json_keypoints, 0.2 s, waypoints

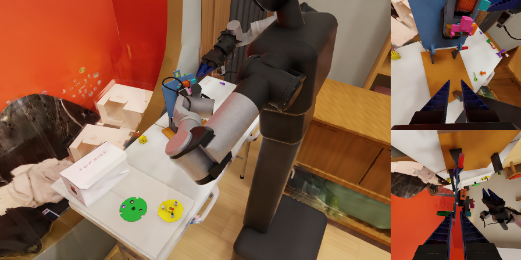R 404 -125 243, 20 85 -49, -94 32 16, 21. L 291 80 184, 35 -61 -71, -59 -73 34, 29. Camera -172 843 942, 38 -62 -68, -85 -53 0
{"right": {"points": [379.6, -226.6, 302.4, 423.1, -131.6, 239.9, 384.8, -118.7, 246.3]}, "left": {"points": [247.9, 153.7, 268.4, 275.9, 62.0, 192.0, 305.1, 98.0, 175.4]}}

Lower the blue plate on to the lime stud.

{"right": {"points": [385.7, -220.8, 295.6, 427.2, -124.9, 233.1, 390.1, -111.0, 243.1]}, "left": {"points": [260.5, 179.7, 271.1, 287.9, 84.5, 198.9, 302.4, 123.2, 170.7]}}
